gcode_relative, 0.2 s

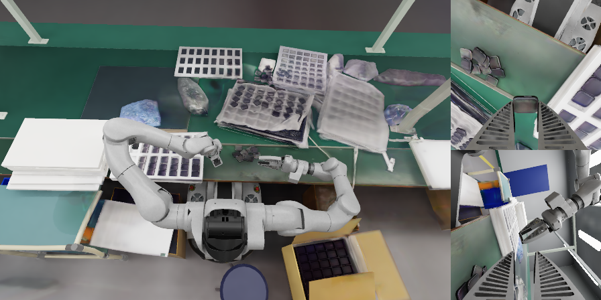R 369 -193 170, 19 98 -3, 18 0 98, 34. L 431 52 153, 39 -10 -91, -38 89 -26, 42. Camera -181 7 1311, 47 -1 -88, 1 -100 1

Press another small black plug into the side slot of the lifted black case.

T1 G91 G1 X-0.3 Y-3.0 Z0.9 A0.0 B0.0 C0.0 S35.9
T2 G91 G1 X-0.9 Y4.8 Z0.8 A2.4 B-0.3 C0.9 S38.3
